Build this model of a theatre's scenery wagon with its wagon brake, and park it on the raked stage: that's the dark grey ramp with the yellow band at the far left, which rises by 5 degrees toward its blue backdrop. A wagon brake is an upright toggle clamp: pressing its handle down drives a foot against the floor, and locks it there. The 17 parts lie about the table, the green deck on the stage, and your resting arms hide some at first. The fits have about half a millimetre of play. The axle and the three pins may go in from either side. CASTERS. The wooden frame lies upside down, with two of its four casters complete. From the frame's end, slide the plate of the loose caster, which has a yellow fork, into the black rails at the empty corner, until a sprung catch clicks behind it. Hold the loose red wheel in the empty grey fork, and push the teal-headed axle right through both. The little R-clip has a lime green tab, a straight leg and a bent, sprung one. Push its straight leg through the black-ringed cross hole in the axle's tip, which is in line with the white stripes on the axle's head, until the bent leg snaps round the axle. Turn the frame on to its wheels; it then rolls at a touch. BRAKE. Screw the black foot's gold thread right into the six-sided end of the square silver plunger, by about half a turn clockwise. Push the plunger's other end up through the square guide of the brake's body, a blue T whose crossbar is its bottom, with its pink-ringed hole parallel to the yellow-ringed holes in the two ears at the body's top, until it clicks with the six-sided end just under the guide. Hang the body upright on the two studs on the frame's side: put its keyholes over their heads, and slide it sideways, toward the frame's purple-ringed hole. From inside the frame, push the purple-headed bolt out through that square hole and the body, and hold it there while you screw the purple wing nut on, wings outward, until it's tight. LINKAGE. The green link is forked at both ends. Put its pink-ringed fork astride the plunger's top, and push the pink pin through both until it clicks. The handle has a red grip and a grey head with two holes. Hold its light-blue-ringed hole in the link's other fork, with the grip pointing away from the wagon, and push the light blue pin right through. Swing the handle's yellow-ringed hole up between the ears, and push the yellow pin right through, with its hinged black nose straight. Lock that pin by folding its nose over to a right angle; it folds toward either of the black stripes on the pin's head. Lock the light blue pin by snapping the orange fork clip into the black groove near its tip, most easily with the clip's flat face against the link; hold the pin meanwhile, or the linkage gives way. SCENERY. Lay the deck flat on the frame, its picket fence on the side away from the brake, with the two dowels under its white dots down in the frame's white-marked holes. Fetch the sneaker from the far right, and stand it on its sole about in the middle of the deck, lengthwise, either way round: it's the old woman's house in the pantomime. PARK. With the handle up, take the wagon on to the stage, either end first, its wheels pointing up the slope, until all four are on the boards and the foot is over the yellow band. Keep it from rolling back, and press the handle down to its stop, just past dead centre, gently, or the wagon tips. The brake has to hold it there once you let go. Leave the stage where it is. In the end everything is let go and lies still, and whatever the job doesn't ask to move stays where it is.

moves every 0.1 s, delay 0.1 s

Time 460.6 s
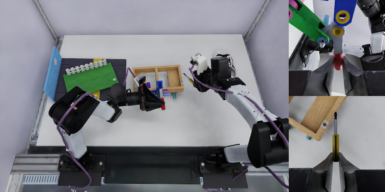C561 R560706379456568559577496563011 L522697350599501513500401512016

R484471493509465501490
R483474493508465501490
R483479492507465501490
R484484490506466501490
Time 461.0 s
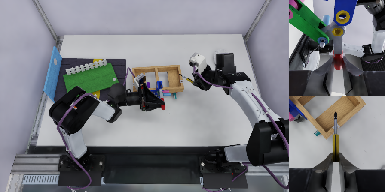C561 R558700377441565547556491582011 L522697350599501513500401512016

R485486488506466501490
R485486488506466501490
R485486488506466502490
R485487487505466502490
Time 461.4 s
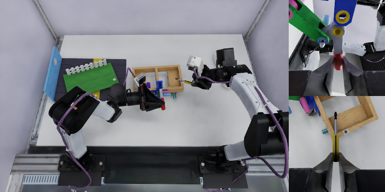C561 R555699375431566530530488595011 L522697350599501513500401512016

R484488485505467503490
R483488485504469503490
R485488486503476504490
R484488489502484504490
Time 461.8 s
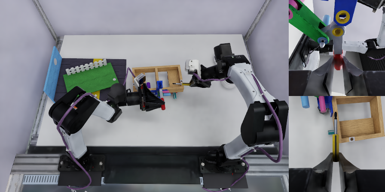C561 R553699374427567512503485599011 L522697350599501513500401512016

R484488490501490505490
R481488493501493505490
R479487495501495506490
R479487496501496506490
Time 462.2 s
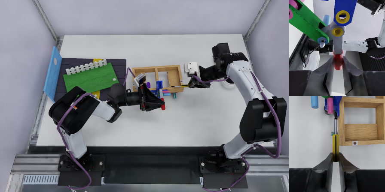C561 R551699372426567507494484599011 L522697350599501513500401512016

R483487497501497506490
R486488498500498505490
R488488498500498505490
R489488498500498505490
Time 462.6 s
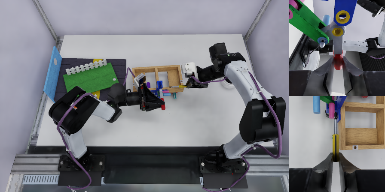C561 R549699372426567506493484598011 L522697350599501513500401512016

R489488498500498505490
R490488498500498505490
R491488498500498505490
R493490499501499504490
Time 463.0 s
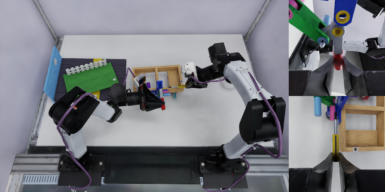C561 R547698372425565505492483598011 L522697350599501513500401512016

R496494498
R498498498
R500498498
hold
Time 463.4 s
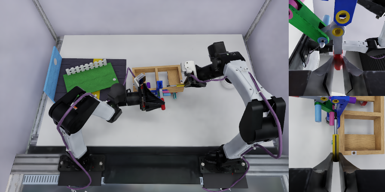C561 R546696372423564504492483598011 L522697350599501513500401512016

hold
hold
hold
hold
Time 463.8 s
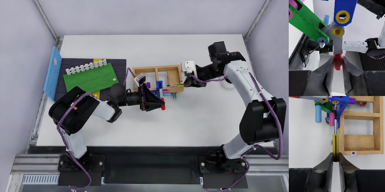C561 R546696371423563505492482598011 L522697350599501513500401512016

R501502500
R501503500
R501503500
R501503500
R501502500
R501502500
R501502500
R501502500
R501502500
R501502500
R500502500 L499500500499500500490
R499502500 L499499500498501500490
R499502500 L499499501
R498502500 L499498501497501500490
R497502500 L499497501496502500490
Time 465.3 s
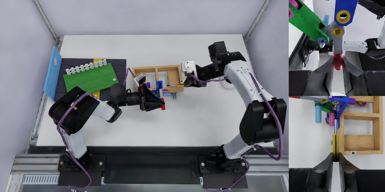C561 R546695371423563505492482598011 L522697350599501512500401512016

R497502500 L499497501496502500490
R496502500 L499496501496502500490
R496502501 L500496502495501500490
R496502501 L500495503495501500490
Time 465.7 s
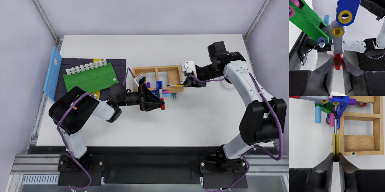C561 R546695371423563504492483598011 L521697350599502512500401516016

R496502502 L500494504495501500490
R496502502 L501493505494501499490
R497502502 L501492506494500499490
R497502502 L501491507494500499490
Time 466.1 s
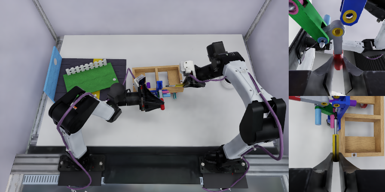C561 R545695371423563504492484598011 L521697350599502511500402521016

R497502502 L501490508494500499490
R497502502 L501490509493500499490
R496502502 L502489510493500499490
R497502502 L502489510493500499490
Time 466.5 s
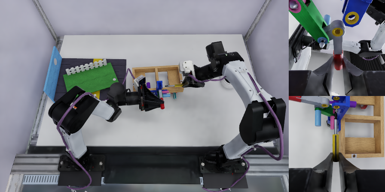C561 R544695371422563504492484598011 L521696350599502510499404527016

R497502502 L502489510492499499490
R498502503 L502489511492499500490
R499502503 L502489511492499500490
R499502502 L501488512492499500490
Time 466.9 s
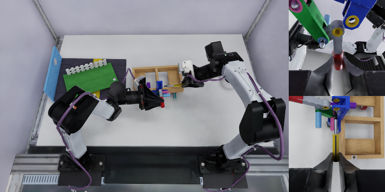C561 R543695371422563504492484598011 L521695351599502510499406534016

R499503502 L501489512492499499490
R499502502 L501490512491499499490
R500502501 L502490512491499499490
L502490512492499500490
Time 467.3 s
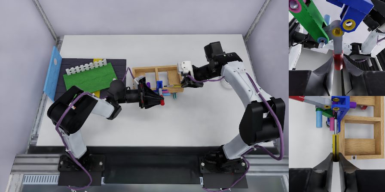C561 R543696371423563504492483598011 L521693352599502510498408540016

L502491512492499500490
L501492511493499500490
L501491511493499500490
L501491512493499500490
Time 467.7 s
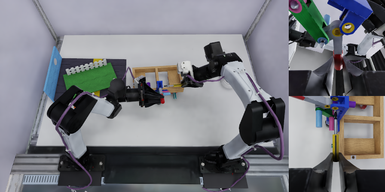C561 R543696371423564505492483598011 L521692353600503509498411546016

L501491513495499502490
L501492512496498501490
L501493510498498501490
L501495508
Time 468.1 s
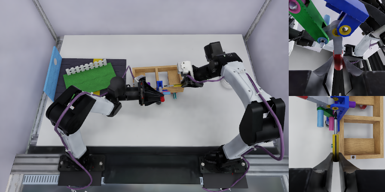C561 R543696371423564505492483598011 L521691354600504509499413550016

L502495508
L501495508
L501495508
L501496506
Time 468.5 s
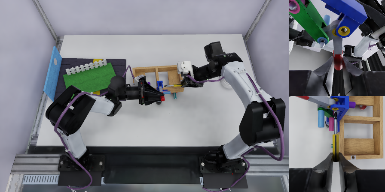C561 R543696371423564505492483598011 L521691355599504509499414551016

L500498504
hold
hold
hold
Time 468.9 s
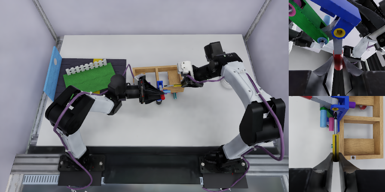C561 R543696371423564505492483598011 L521690356599505510499414551016

hold
R499500500500499500490 L500499502
L500499502
R498500499 L500499503502500500490
R498499499 L500499503
R498500499
hold
L501502499
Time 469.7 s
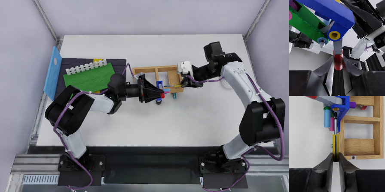C561 R543696371423564505492483598011 L521690357599504511498414551016

L501502498
L501502498
L501502498
L501502499
L501502499
L501501499
hold
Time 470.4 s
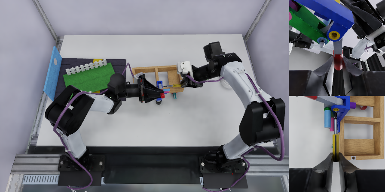C561 R543696371423564505491483598011 L521690357599504511498413550016

hold
hold
hold
hold
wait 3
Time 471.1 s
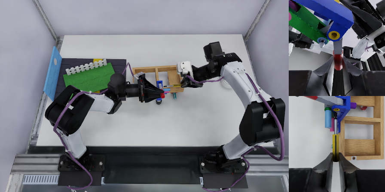C561 R543696371423564504491483598011 L521690357599504511499413550016

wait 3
L500502499
R499499501 L500502498
L500503498
R498499501 L499503498
R499499501 L499503498
L499503498
R500499502 L499503498
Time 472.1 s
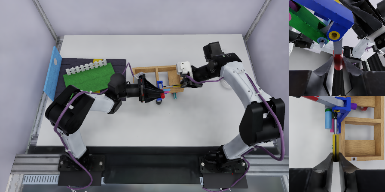C561 R542696371423564504491483598011 L521690357599504510499413549016

R500499502 L499503498
R500499502 L499503498
R500499502 L499503498
R500499502 L499503498
R500499502 L499503498
L499503499
R500499502 L499503500
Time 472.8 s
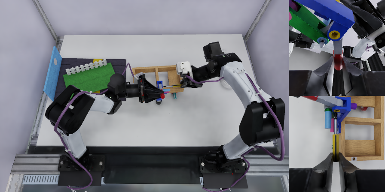C561 R542696371423564504491483598011 L521690357599504510498413549016

L500502500
L500502500
L500502501
L500502501
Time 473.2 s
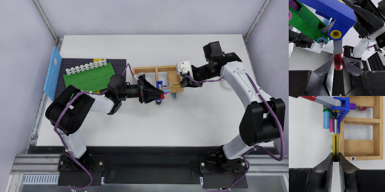C561 R542696371423564504491483598011 L521690357599504510498413549016

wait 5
R499500500
R498500500 L500502500
R497500500
R496500500
R495500501
R496500501
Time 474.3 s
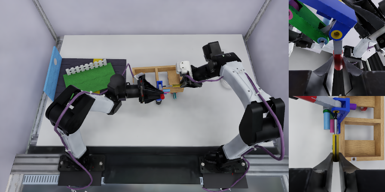C561 R542696371423564504491483598011 L521690357599504510498413549016

R496500501
R495500501
R495500501
R495500500
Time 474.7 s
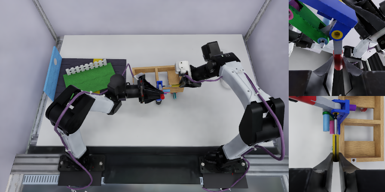C561 R541696371423564504492483598011 L521690357599504510498413549016

R495500500
R494500500
R493500500
R493500500
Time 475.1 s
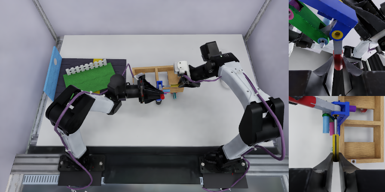C561 R539696371423564504492483598011 L521691357599504510498413549016

R493500500
R493500500
R492500500
R492500500
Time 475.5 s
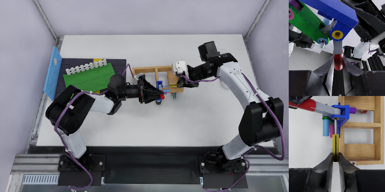C561 R538696371423564504491484598011 L521691357599504510498413549016

R494500500
R496500500
R496500500
R497500500
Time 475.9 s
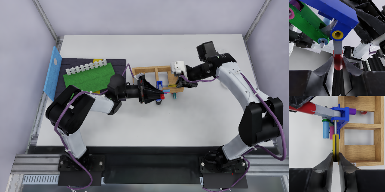C561 R537696371424565504492484598011 L521691357599504510499413549016

R497500500
R497500500
R498500500
hold
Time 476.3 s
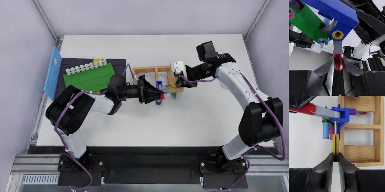C561 R537696371424565504491483598011 L521691357599504510499413549016

hold
hold
hold
hold
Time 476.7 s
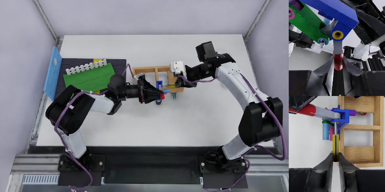C561 R536696371423564504491483598011 L521691357599504510498413549016

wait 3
R499499499
R497499499
R495499498500500501490
R493498498 L501500499
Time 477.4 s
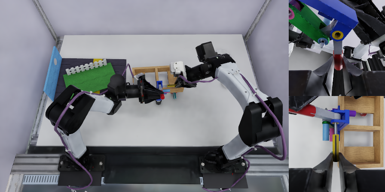C561 R536696371423564504491483598011 L521691357599504510498413549016

R492498498
R492498498
R493497498
R493497499
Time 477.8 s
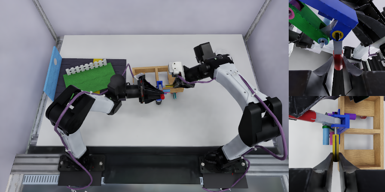C561 R534696371422563504491483598011 L521691357599504510498413549016

R493497499
R493497499
R493497499
R492497499
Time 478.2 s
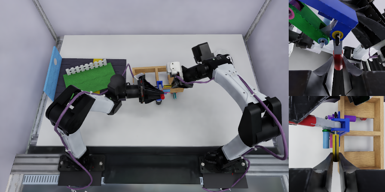C561 R532696370422563504491483598011 L521691357599504511498413549016

R494497499
R495498499
R497498499
R497498499
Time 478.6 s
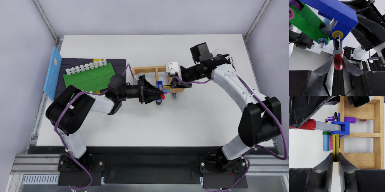C561 R531696370423563504492483598011 L521691357599504511498413549016

R499498499 L499500500
R501499500 L499500501
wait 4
L499500501500499500516
L499500501500499500516
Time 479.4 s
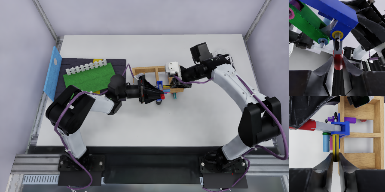C561 R531696370423563504492483598011 L521691357599504511498413549016

L499500501500499500514
L500497501
L500495502
L500495501
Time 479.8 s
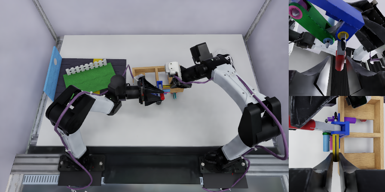C561 R531696370422563504492483598011 L521692356599506511499414551031

L488495500
L476495499
L472498503509501501480
L471501509516502503480
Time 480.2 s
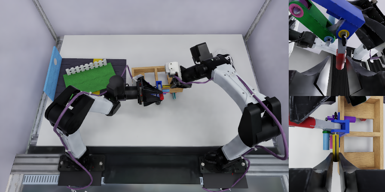C561 R531696370422563504491483598011 L517692356599505512498414550026

L479506514523504505475
L486509514527506507485
L489511522530504508486
R500500497 L490513527532502509486
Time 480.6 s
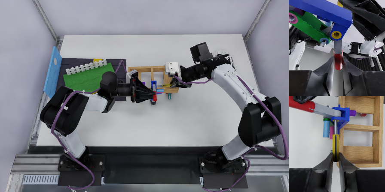C561 R531696371422563505491481598011 L512693358599507507504407536016

R500500495 L489515532534501509490
R500500494497500500490 L489515534533499508490
R500500492496499500490 L490512534528497507490
R499500491496499500490 L491511536526495506490
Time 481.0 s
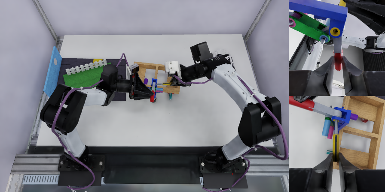C561 R531695373423563508492478597011 L510696360599513499513401511016

R499500490495499501490 L491510538525493505490
R499501490495499501490 L491510540524491505490
R498501489495499501490 L491509541523490505490
R498501488494498501490 L491508541520489504490
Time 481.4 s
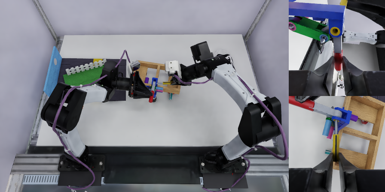C561 R531695374423563509493477597011 L509697361599515496514401498016

R498502487494498501490 L494507540518488504490
R498502486494498501490 L497507539515488503490
R498502486493498501490 L498506538513487503490
R498503486493498501490 L499506538512486503490
